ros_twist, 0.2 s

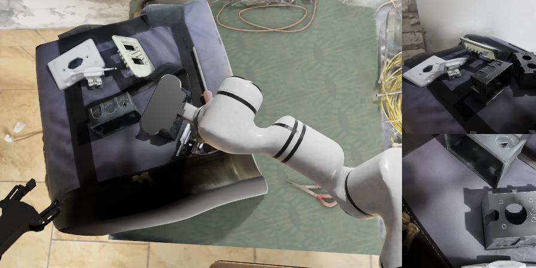R 370 158 385, 13 33 -94, 93 -37 0, 52. L 238 418 473, 75 -31 -58, -38 -92 0, 62. Camera 156 0 1202, 25 17 -95, 4 -99 -16

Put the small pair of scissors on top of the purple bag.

right_twist: {linear: {x: 0.001, y: -0.002, z: 0.005}, angular: {x: 0.00, y: -0.01, z: 0.00}}
right_gripper: {position: 0.053}
left_twist: {linear: {x: 0.000, y: 0.000, z: 0.000}, angular: {x: 0.00, y: 0.00, z: 0.00}}
left_gripper: {position: 0.062}
